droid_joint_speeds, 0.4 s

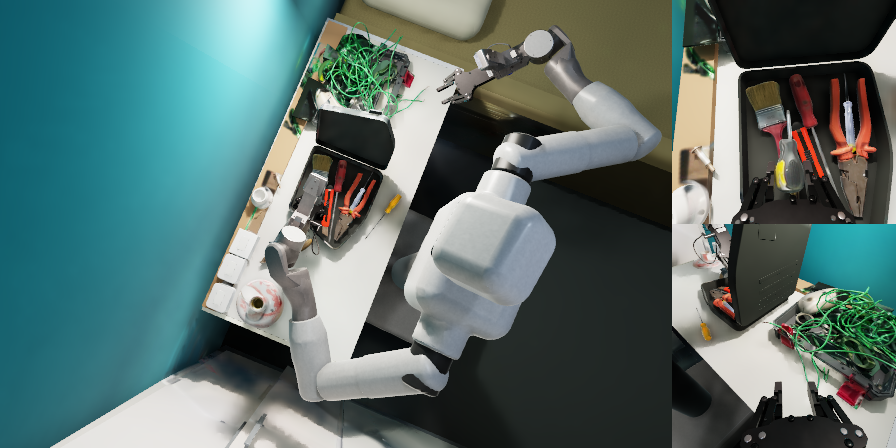R joints -77 36 61 -103 44 -14 71, 184 -434 137, 61 61 -50, 71 -71 0, 30. L joints -41 31 55 -101 -3 47 -62, 381 -26 77, 1 -59 -80, -100 0 -2, 33. Camera 233 152 1397, 5 -11 -99, -90 -43 0

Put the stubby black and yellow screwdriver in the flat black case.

[0.00, 0.00, 0.00, 0.00, 0.00, 0.00, 0.00, 0.58, 0.07, -0.05, -0.02, 0.26, 0.00, -0.17, 0.08, 1.00]
